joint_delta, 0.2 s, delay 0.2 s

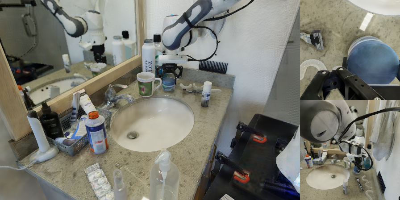R joints -40 48 22 -92 -22 135 44, 642 -239 37, -1 3 -100, 80 60 1, 71. Camera 97 570 502, 55 -66 -51, -77 -64 -1

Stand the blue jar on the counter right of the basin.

R517527483524488512506517
